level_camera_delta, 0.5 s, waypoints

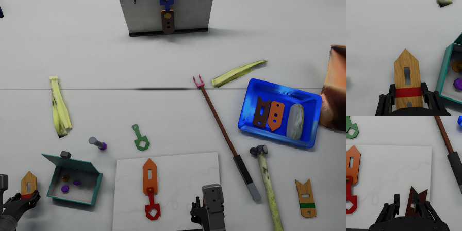R 71 736 -22, -9 81 58, 99 0 15, 24. L -490 808 -9, -19 84 51, 98 10 19, 47. Camera 864, -2 95 30, 100 2 0

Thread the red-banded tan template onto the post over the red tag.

R500500500500500500501 L618413457479529491455
